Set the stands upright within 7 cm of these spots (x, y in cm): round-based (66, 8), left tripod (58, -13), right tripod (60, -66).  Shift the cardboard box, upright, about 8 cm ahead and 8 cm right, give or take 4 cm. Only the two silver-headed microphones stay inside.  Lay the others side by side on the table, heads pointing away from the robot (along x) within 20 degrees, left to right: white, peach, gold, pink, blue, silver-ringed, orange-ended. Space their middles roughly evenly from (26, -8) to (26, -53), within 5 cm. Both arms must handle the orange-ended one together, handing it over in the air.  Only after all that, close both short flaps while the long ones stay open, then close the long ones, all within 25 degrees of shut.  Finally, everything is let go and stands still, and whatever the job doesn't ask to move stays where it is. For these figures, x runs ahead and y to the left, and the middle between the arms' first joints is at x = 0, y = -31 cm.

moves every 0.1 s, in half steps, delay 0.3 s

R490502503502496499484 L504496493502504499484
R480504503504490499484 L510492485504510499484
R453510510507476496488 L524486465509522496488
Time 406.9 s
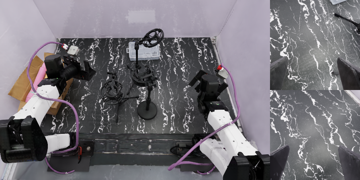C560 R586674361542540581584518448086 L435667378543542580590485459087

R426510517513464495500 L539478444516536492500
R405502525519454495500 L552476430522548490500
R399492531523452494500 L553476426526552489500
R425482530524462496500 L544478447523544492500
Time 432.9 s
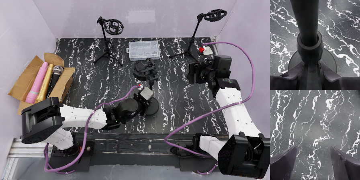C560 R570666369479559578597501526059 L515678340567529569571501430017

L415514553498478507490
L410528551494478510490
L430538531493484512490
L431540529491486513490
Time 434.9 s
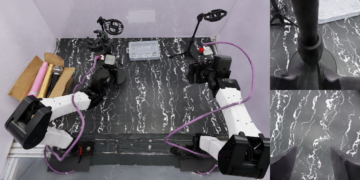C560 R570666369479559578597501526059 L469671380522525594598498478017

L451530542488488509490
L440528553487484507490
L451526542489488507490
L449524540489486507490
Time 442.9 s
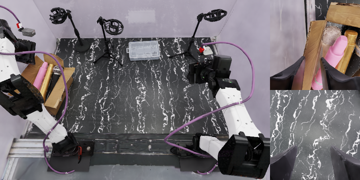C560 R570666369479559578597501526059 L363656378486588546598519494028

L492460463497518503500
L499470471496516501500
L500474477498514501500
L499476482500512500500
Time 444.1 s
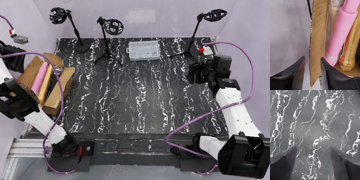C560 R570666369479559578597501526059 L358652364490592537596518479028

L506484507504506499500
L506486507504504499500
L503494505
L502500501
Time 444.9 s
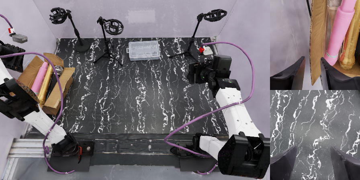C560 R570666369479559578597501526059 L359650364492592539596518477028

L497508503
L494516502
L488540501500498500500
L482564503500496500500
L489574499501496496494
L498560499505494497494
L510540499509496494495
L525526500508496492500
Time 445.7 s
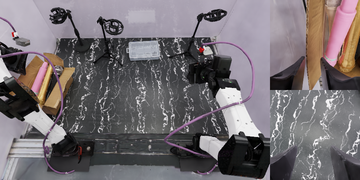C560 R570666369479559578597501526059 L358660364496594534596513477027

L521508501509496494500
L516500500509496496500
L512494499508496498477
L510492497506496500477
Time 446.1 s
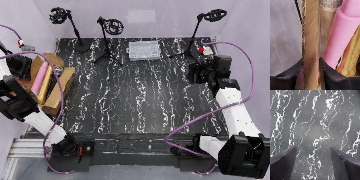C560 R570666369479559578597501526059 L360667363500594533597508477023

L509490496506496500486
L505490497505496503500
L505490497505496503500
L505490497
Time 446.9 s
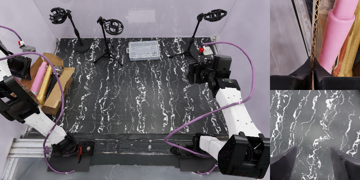C560 R570666369479559578597501526059 L361668363500593536597508478003

L517492510501496496498
L532494519501492489498
L549494530500488484498
L563492541501486481498
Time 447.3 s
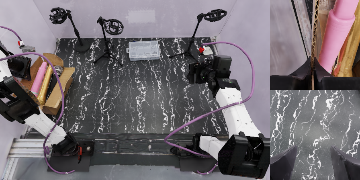C560 R570666369479559578597501526059 L362667363500593536598507480003

L572492547500486477498
L575496550501484473498
L573500549501484471498
L567506549501484471498
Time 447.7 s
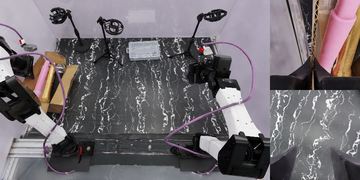C560 R570666369479559578597501526059 L368666366502594535599503487003

L558510547499488471498
L553516546499490473498
L549518543500494475498
L543518538500496477498
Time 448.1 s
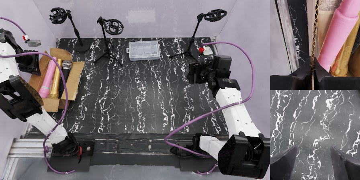C560 R570666369479559578597501526059 L376664369505593535600497496003

L541518537500498477498
L539518537499500480498
L534518536499502482498
L534520536499502482498
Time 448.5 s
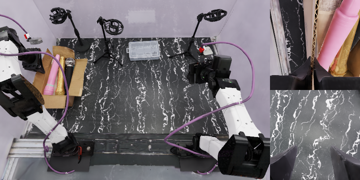C560 R570666369479559578597501526059 L380663371508593536600492501003

L536520534499502482498
L533520533499502482498
L529522532500504484498
L525522531500506485498
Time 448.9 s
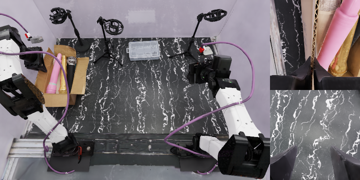C560 R570666369479559578597501526059 L382663373509593536599489504003

L522522529498506486498
L522522527498506486498
L522522527498508486498
L519522524499508488498
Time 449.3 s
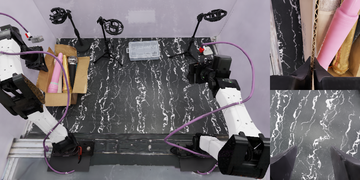C560 R570666369479559578597501526059 L383663373510593536599487505003

L516518514500506492498
L514512505498506494498
L510504499
L507504496
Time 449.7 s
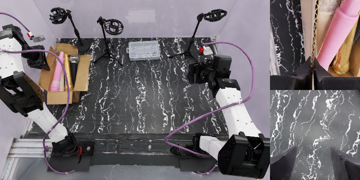C560 R570666369479559578597501526059 L384665377514592536598483504003

L505504497
L505504497
L505504497
L503504497
L501502498498500501498
L498500499
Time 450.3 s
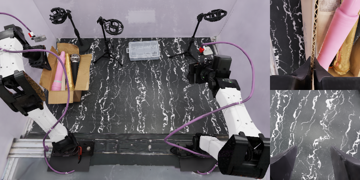C560 R570666369479559578597501526059 L385665377515592536598482503003

L497498497
L495496497501496502498
L495496497501496502528
L495496497501496502528
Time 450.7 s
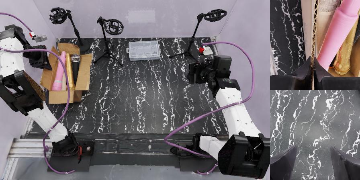C560 R570666369479559578597501526059 L385666378517592536598482502003

L493496498499496502525
L484498494498494507500
L478498493498492509500
L478498493498494509500
L480498493498494509500
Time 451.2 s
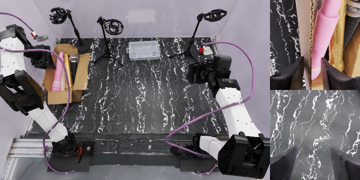C560 R570666369479559578597501526059 L388665378519591537598479500030

L482496494498496509500
L484494496500496506500
L482464496
L481436499
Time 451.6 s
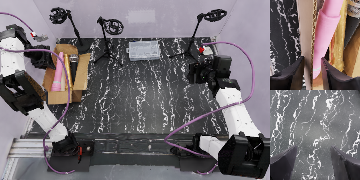C560 R570666369479559578597501526059 L387666378518592536598480502030

L482412501505500503500
L490414494502500501500
L515432486507502502500
L535440485516502506500
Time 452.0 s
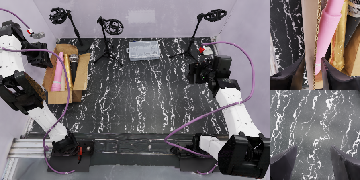C560 R570666369479559578597501526059 L384656380514590540599484503030

L557454487525502510524
L565448495537502515524
L553446511542502518518
L538458525544500517500
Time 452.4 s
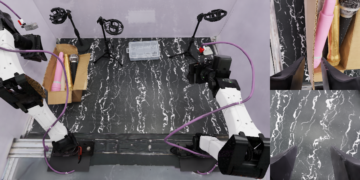C560 R570666369479559578597501526059 L386649377512590542599485503036

L523476533537498515500
L521494534530498513500
L519490532528498511500
L516482531528498511500
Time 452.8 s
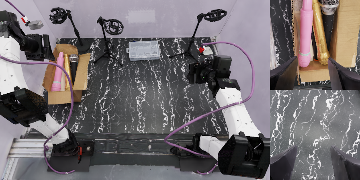C560 R570666369479559578597501526059 L395643374507583556600491500054

L511480526527498509500
L510480524525498510500
L512484522523500508500
L516484521523500508500
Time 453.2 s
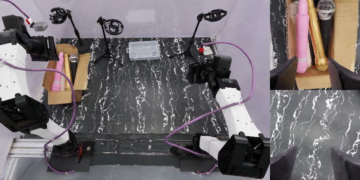C560 R570666369479559578597501526059 L399644376504579561600495500054

L511486520519500508500
L505486517516500506500
L498486517514500505500
L498488515512500505500
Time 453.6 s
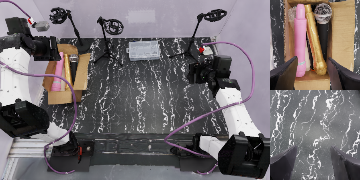C560 R570666369479559578597501526059 L402644376503576565600497500054

L497490513511500503500
L497490513511500503500
L499490513509500504500
L501490510507500502500
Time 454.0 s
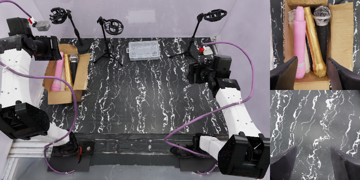C560 R570666369479559578597501526059 L402643377502574567600498500054

L502494506
hold
hold
hold
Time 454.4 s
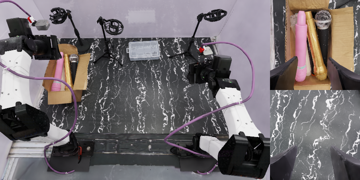C560 R570666369479559578597501526059 L402642379501572570600499500054

hold
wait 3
L497512495496502501489
L492524492495502503488
L481548484489502507491
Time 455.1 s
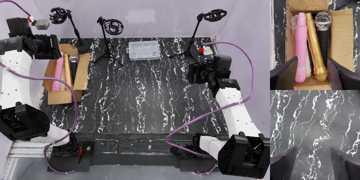C560 R570666369479559578597501526059 L401642379501571570600499500054

L472566479485504512500
L471554485489504513500
L463558485490504517500
L459560486490506517500
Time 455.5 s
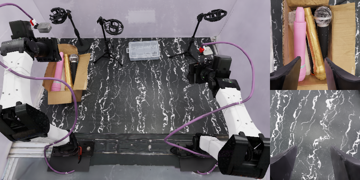C560 R570666369479559578597501526059 L402648376501575566600499499043

L461558485490506517500
L463560491491504515500
L468558496495504514500
L471550501499504511500
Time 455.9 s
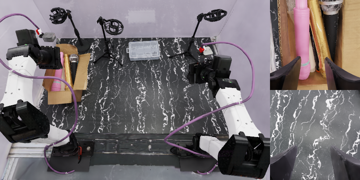C560 R570666369479559578597501526059 L398659373498580559600504497043

L474544505502502508500
L477530508506502507500
L480526509505502505500
L483522507503502505500
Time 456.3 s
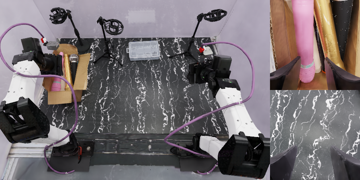C560 R570666369479559578597501526059 L396668371496583556600508496043

L486518508
L487518505
L487522505
L488524503
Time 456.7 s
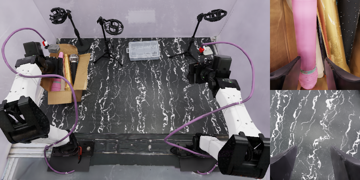C560 R570666369479559578597501526059 L394672371495582557600509496043

L490526501
L492526500
L494520500
L496516499
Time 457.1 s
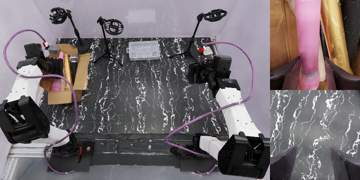C560 R570666369479559578597501526059 L393674372493581559599511496043

L496512501
L496512501
L496512499
L496510501
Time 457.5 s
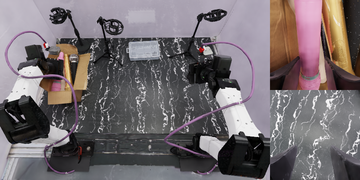C560 R570666369479559578597501526059 L393675372493581559599511496043

L496510501
L496510501
L498508501
L501504502
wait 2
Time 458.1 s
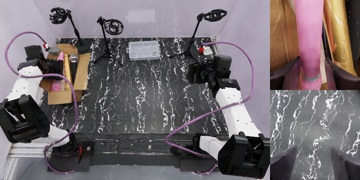C560 R570666369479559578597501526059 L392676372494581558599510495043

hold
R493500498498494501500 L501498502500500500460
R484498494496490499500 L500498500500500500460
R463494485490476501500 L504500501501500498468
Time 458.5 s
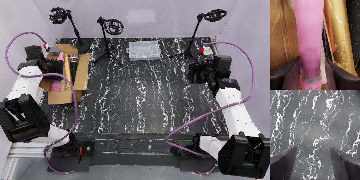C560 R570666369479559578597501526059 L392677372494582558599510495043

R444490477484462500500 L504500501501500498468
R426480472480450501500 L504498501501500498468
R415478467478444502500 L504498501
R410484457473440501500 L506482500508502498490
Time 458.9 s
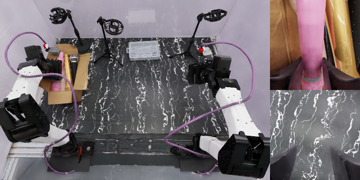C560 R568666368475562575595502530059 L392676372494581558599511495033

R411488451471440501500 L506466498512502499490
R414490448471440501500 L510436499516502498490
R422492448471446501500 L512416499516502500490
R438492452478454502500 L508412498515500500490
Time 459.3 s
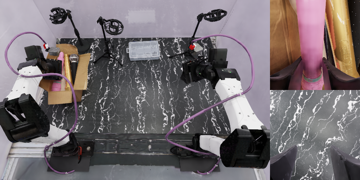C560 R556662366458568560585506552059 L392676372494581558599511495033

R447494456480462503500 L504410499511498501490
R456492460482466503500 L503418497509498502490
R458490466485470504500 L504428493
R461490471486472504500 L506436490
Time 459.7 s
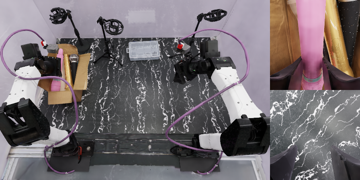C560 R547662362448574543572512568059 L394668373496578563599510494033

R468490471489476505500 L505440488
R473490474491480504500 L503444489
R473490476491482504500 L502448491
R473490476491482504500 L502450491
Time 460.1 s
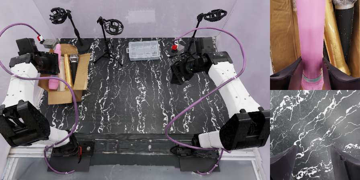C560 R543661360444576533565516574059 L394662373497577564599509494033

R472490479491482504500 L502450493
R474490478493484504500 L502454493
R478490481493486504500 L502460493
R483490482495488505500 L502466493
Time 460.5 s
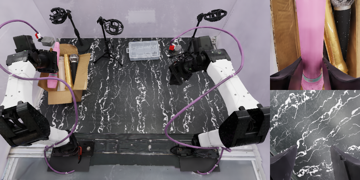C560 R541661358443577528561518577059 L394659373497577564599509494033

R486490485495490505500 L503470495
R488492485497492505500 L501470496
R488490487497492505500 L501470498
R489492488497494505500 L499470498503496503490
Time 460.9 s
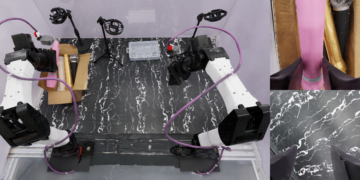C560 R540661358442577526559518579059 L394658372497577563599509494033

R492492492497494503500 L499472498503498503490
R495498495 L497480497
L494492493
L496498493
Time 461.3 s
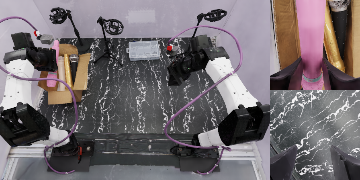C560 R539659356440576523556520580059 L395655373497577564599509494033

L497500497
L496500499
hold
hold
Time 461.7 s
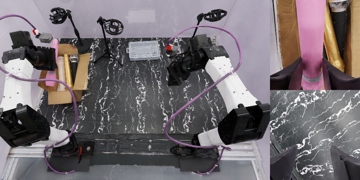C560 R538659356439576522555521580059 L395654372496577564599510495033

hold
R498500499 L515500494503504503490
R495498495498496499500 L530500488504508507490
R490496492496492499500 L553500474507514513490
R485492490496490499500 L572506467508520516490
R482490488494488500500 L577510463509522518490
R481488482494486500500 L576508466509522520490
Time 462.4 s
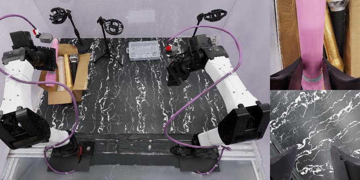C560 R538659355439577520554522581059 L398652370495575566599513493033

R481486482491484498500 L572510469510522522490
R480488480491484498500 L571512471509520525490
R485490483491486498500 L549514481505514519490
R485492481491486498500 L549516481508514521490
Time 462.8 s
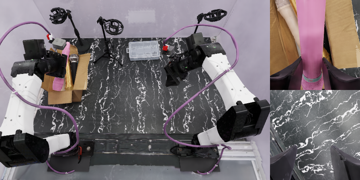C560 R535658354439578514549524584059 L412651362499571570596521480033

R484490479491486498500 L551518480508514521490
R480488480492484500500 L559522474509516525490
R477486475489482499500 L569520471511522526490
R474486474487480499500 L563524473513520527490
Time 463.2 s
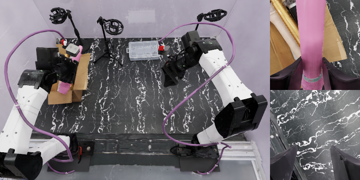C560 R532657353439579507543526586059 L423651357500568573590531470033

R479488476487484499500 L545526482510514524490
R474492474487484499500 L542532485513516527490
R470492471487484499500 L543534489516520529490
R457492470487482499500 L550544485519526534490
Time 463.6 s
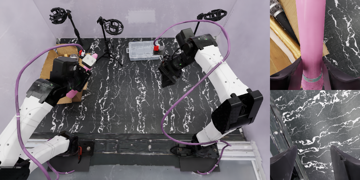C560 R528655351439579498535529589059 L436653350507565576578543455033

R449494470487482499500 L556544483520532538490
R445500471487484499500 L552540486524532537490
R441504472487486499500 L551538489525532539490
R435506474487490497500 L551538489525532539490
